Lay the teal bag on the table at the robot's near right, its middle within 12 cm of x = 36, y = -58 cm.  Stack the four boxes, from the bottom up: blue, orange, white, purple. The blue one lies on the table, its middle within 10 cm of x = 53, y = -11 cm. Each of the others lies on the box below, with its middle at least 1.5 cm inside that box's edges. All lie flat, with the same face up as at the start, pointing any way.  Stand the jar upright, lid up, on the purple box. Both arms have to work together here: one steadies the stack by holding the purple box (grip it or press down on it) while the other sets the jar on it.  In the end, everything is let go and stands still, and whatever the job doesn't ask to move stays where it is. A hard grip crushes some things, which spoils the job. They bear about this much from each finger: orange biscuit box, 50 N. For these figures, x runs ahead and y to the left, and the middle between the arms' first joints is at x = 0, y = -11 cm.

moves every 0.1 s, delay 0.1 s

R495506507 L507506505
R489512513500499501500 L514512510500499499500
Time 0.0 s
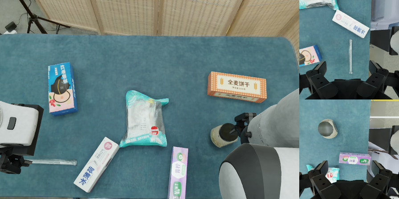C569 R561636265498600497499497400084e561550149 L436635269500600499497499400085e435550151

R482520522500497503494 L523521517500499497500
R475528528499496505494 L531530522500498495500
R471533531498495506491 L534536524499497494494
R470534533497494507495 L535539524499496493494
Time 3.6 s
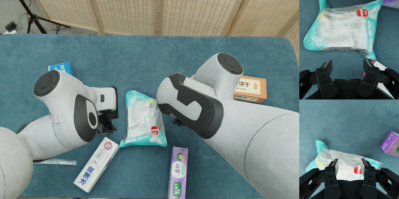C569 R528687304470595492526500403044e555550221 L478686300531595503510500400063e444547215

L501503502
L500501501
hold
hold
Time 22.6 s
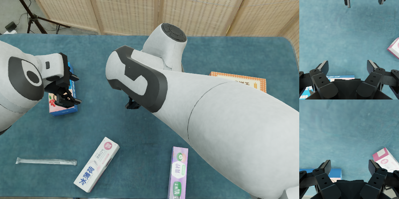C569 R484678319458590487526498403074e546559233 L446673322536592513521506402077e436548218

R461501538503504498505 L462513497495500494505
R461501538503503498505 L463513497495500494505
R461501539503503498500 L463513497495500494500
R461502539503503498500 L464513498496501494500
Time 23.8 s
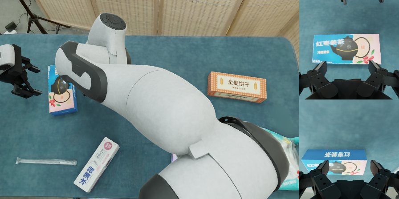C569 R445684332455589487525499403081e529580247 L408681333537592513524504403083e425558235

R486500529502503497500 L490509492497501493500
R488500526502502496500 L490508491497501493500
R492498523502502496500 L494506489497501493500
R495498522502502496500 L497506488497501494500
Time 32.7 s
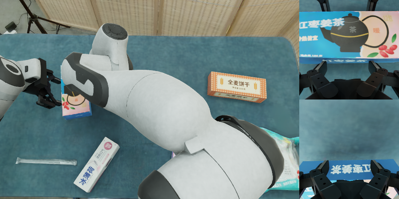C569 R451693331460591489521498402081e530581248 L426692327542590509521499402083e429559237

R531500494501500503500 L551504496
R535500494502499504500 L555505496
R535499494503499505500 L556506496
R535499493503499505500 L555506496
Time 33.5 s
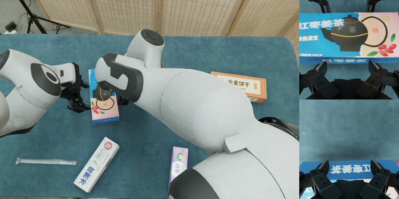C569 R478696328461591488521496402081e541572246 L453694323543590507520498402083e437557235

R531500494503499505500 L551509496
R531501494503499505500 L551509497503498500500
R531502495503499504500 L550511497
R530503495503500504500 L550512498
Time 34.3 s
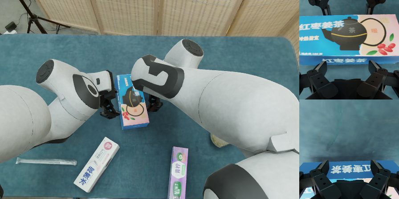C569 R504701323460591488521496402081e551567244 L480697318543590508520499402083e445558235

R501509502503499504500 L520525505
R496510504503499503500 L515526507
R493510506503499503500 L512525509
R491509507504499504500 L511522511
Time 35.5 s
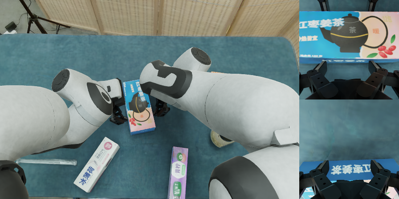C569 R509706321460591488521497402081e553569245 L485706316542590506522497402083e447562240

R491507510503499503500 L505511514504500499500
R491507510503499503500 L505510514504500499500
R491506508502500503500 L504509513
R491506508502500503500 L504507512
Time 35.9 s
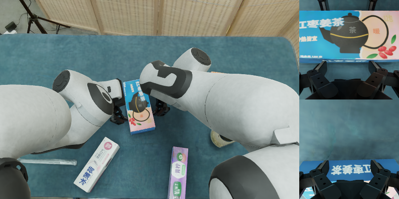C569 R509707322459591489521498402081e553569246 L485707316542590507522498402083e447562241

R492506506 L505506511
R492505506 L505506511
R493505505 L505506510
R493505505 L505506510
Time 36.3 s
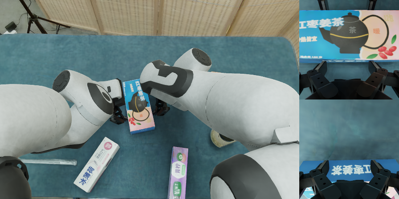C569 R509707322459590490521499402081e553569246 L485707317542590508522498402083e447563241

R493505505 L505506510
R493505505 L505506510
R493505505 L505506510
R493505505 L505506510
R493505505 L505506510
R493505505 L505506510
R493505505 L505506510
R498505506 L499505509
R504504508 L494504508
R510503509 L488503506
R516501510 L482502505
R517490509 L481491504
R517480507 L481481503
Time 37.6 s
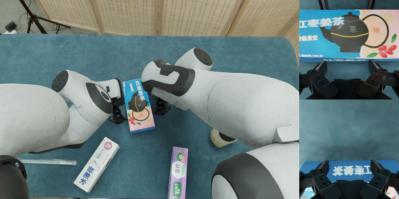C569 R510707323458590491521500402081e554569246 L484707317543590508522499402083e447562241

R514470504 L484470502
R512462501 L485463499
R524462500 L490464498
R537465499 L496466497499501502500
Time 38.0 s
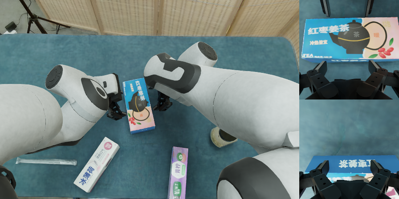C569 R510700326456590492521502402081e555567244 L484699320544589510521501402083e446560237

R551474498498501497500 L503473499499502503500
R560481496497502496500 L508478500499503503500
R564486495497503495500 L513484503499503503500
R563489494498503494500 L515487507499503503500
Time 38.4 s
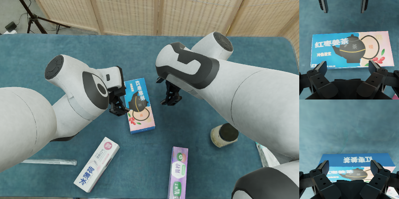C569 R520692329456589493518502402081e558563240 L488690320544589509518501402083e446556232

R562489493498502494495 L517490512499503503493
R560489492498502494495 L518491515499503503493
R560489492498502495495 L519493516499503503493
R560489493498502495500 L519496518499503503500
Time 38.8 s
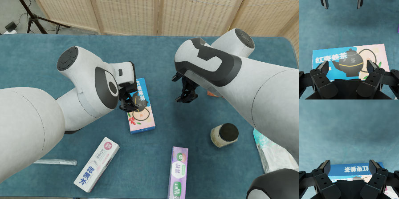C569 R534689330458591495513501401076e562561238 L498685321543590507514501401076e449555231

R561490493498502495500 L520499519499503503500
R561490493498502495500 L520502521499503503500
R561491493498502495495 L521505522499503503495
R560491494498502495495 L521506523499504503495
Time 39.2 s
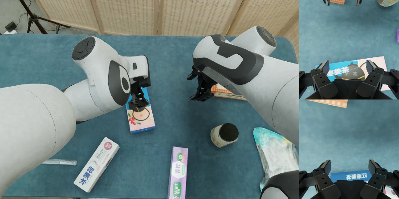C569 R548687331460592497508500400073e565560237 L507681324543590505510501400074e451556231

R560491495498501495494 L521506523499504503494
R560491496498501496500 L521506524499503503500
R560491497498501496500 L522506525500503503495
R561491497498502496500 L522507525500503503500
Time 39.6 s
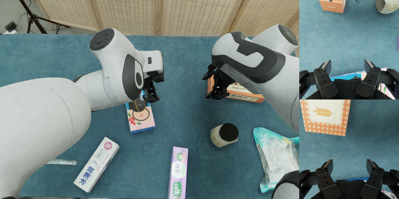C569 R562685332463593499504500400066e568559236 L517679327542591503505501400066e455559234

R561492497498502496495 L523508525500503503495
R560494497497502496495 L523508526499504503500
R560495497497502496495 L523509526499504503500
R560497498497502495500 L523509527500503503500
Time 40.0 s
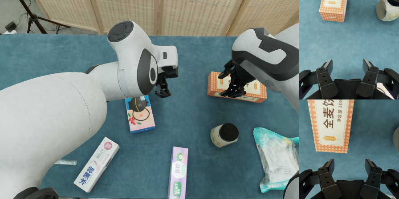C569 R576683332465594501499501400061e571560235 L527678330542591500500501400061e458563237

R561499499497502495495 L523510528500503503495
R561500499497502496500 L523511528500503504495
R561501499497502496500 L524512528500503504494
R562502499497502496500 L524512529500503503500
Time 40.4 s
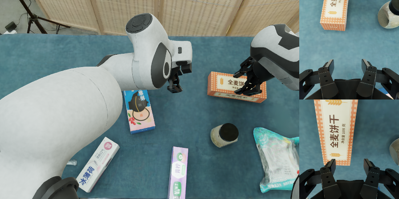C569 R590681334467594503494501400055e575561236 L537677333541591498495500400056e463568241

R562503499497502496495 L524513529500504503500
R562503498497501496495 L524514529500504503500
R562503498497501496495 L524515530500503503495
R562504498497502496500 L524516530501503503495
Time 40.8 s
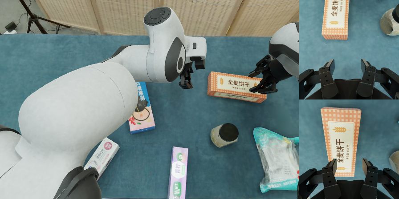C569 R604681335469595505489501401051e579563238 L548678336540591496490500400053e467574245

R562505498497502496495 L524518530501503503494
R559507498497502496500 L522520530501503503500
R548506496497500496500 L514519527501502503500
R543508496497500497500 L510519526501501503500
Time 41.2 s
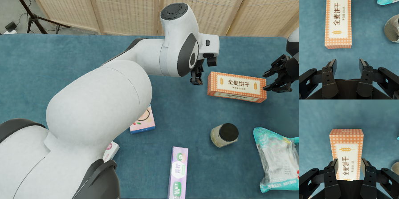C569 R618682337471596507485502401045e583567240 L557680340540592494486499401046e472583248

R538508495496499497500 L505519524501500503500
R536508495496499497500 L503517523501500503500
R535507494496499497500 L501516521502500503500
R531506493496498497500 L499514520502500503500
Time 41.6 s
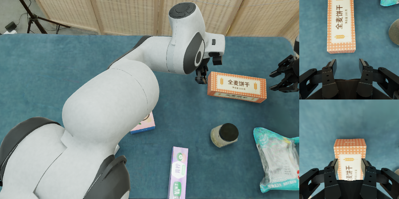C569 R624684338472596507483502401045e586570242 L562682342539592493484499401046e475589251

R527506492496498497500 L497515518502499503500
R525507491497498498500 L495515517501499503500
R523508491497498498500 L494516517501499503500
R523509491497497498500 L494516517501499503500
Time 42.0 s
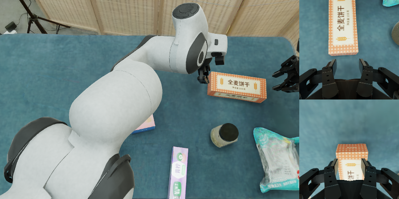C569 R628685338473596507483502402045e587572243 L564684343539592492484499401046e476593252

R523509491497498498500 L494516517502499503500
R522507492497498498500 L493515516502499503500
R520505492497498498500 L492513515502499503500
R518503492497498498500 L491511514502499503500
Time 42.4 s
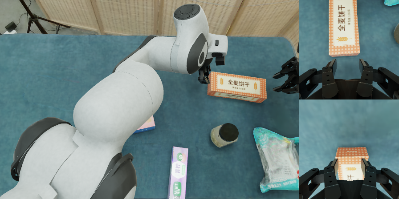C569 R630688338473596507483502401045e588573244 L565686344539592492483499401046e477596253

R517501491497498498500 L490509514502498503500
R516501491497498498500 L490509514502498503500
R515500491497498498500 L491508512
R510501494 L495506508
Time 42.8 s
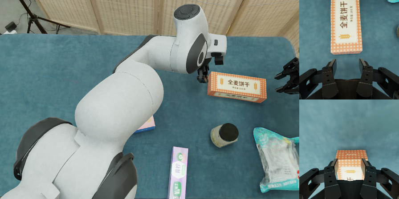C569 R632688337473596505484501401045e589574244 L563687346537593494484500401046e477597253

R505501497 L498503504
hold
hold
L500498499
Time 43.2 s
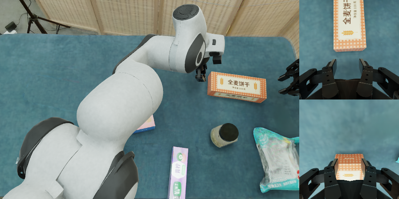C569 R634688336474597504485500401045e590575245 L563689347537593495485500401046e477599254

R498499501 L500499498
R498499501
R498499501
hold
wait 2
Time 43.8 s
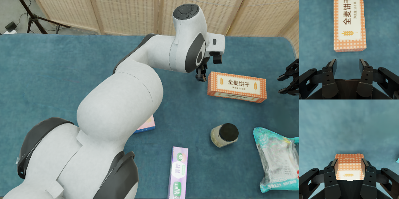C569 R634688336474597503485500401045e590575245 L563689348537593495485500401046e477599254

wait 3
R499508501 L501508498
R499517503500499500500 L503517498
R498529505 L505529498499499500500
R498539507 L506538500
R500542508 L506540503
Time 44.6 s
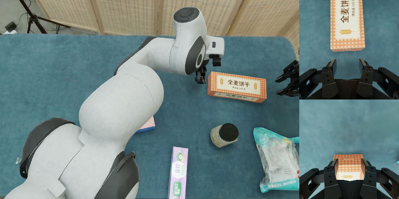C569 R633692336474596502486498401045e590577246 L563693346536593493485498401046e478601254

R502540509 L507538507502498498500
R504534508503500499500 L508531510503498497500
R504527509504500499500 L508525512504499497500
R500518509504500500500 L513516511504499497500
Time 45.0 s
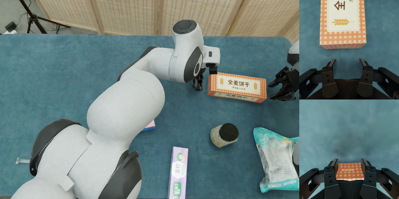C569 R632703335474597500487496401045e591582249 L562704344534593491486496401046e479606255

R495511510504500500500 L517509511504499497500
R490505511504501500500 L521504510504500497500
R487502511504501500500 L524501509504499497500
R485501510504501500500 L524500508503499498500
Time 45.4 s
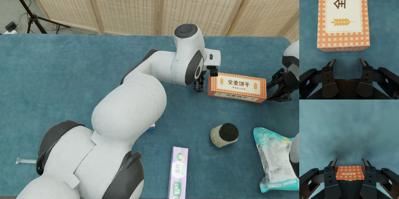C569 R631706336474597500488497401045e591584250 L565707344535593492486497401046e480610255

R483500508503502500500 L523500507503499498500
R487500505503502500500 L517501508
R491500503503503500500 L511501507
R491496501502503500500 L509496507
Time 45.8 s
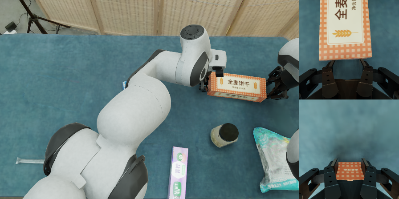C569 R628706338475597501489498401045e590584251 L569707344535593494486499401046e482613254

R491491501502503501500 L509491506
R491484500502503501500 L509484504
R490478499502503501500 L508478503
R490468496502503501500 L507468500
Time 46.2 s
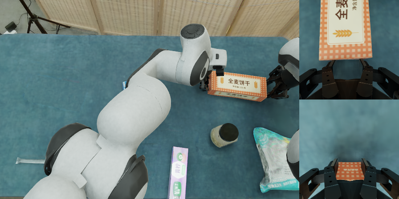C569 R629705339475597501489499401045e590583250 L569706345536593494486499401046e482613254

R489461492501503501500 L506460497
R489460490500503501500 L504457496
R489461489499502502500 L501459494
R488473489499502502500 L500470494
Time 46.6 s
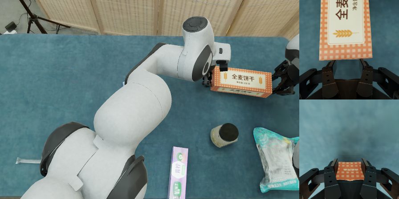C569 R630696340476597504488501401045e589579248 L571697346537593495486501401046e481609254

R487484490498502502500 L499482494
R487494490498502502500 L499491495
R487498491 L500495495
R488499492 L500496496
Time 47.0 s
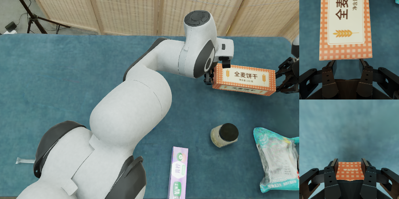C569 R630691339475597504488501401045e588575246 L570692345536593495486500401046e481605253

R488497493 L501494497
R489496494 L502493498
R491496496 L503493499
R492497497 L504495499
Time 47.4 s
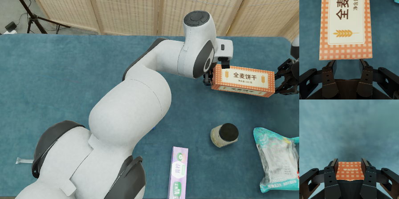C569 R628691338475597504486500401045e588575245 L570692345536593495486500401046e481604253

R493499498 L505497499
R494501499 L505499499
R494502500 L506500499
R494502500 L506500500
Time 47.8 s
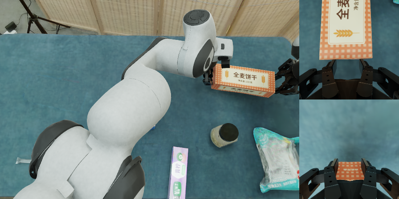C569 R628690337475597504486500401045e588573245 L569691345536593495486499401046e480603253

R495502501 L506499500
R495502501 L506499500
R495502501 L506499501
R495502501 L506499501
R495502501 L507499501
R495502501 L507499501
R495502501 L507499501
R495502501 L507499501
R495502501 L507499501
R487500500 L501497499
R478499499 L495496498
R466497497 L483494495
R458496496501498500500 L474492493501499498500
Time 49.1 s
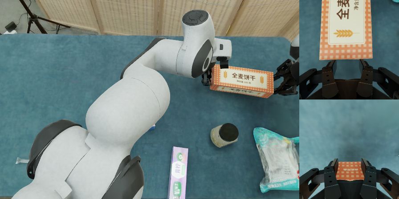C569 R626690336474597503486499401045e587573244 L567691344535594494487498401046e479600253

R451495495 L467491491502499497500
R448494494501497500500 L464490488502498496500
R447494493501497500500 L463489485502498496500
R447494492501497500500 L464489483502498495500
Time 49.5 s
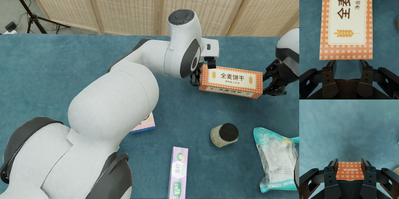C569 R614688335474597502487499401045e582568242 L555690343533594494488498401046e474590251

R448494492502497500500 L465488483502498495500
R449495492502497500500 L466488483502498495500
R449495493502497500500 L466489484502498495500
R449495494502498500500 L466489485502498495500
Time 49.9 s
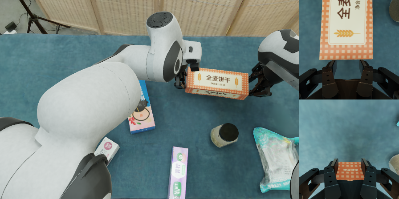C569 R600686333474597501490498400045e576563239 L540688339533594495491497400046e468579248

R449495495502498500500 L466489486502498495500
R449495495502498500500 L467490487503498495500
R450495496502497500500 L467490488503498495500
R450495496502497500500 L468490488503498495500
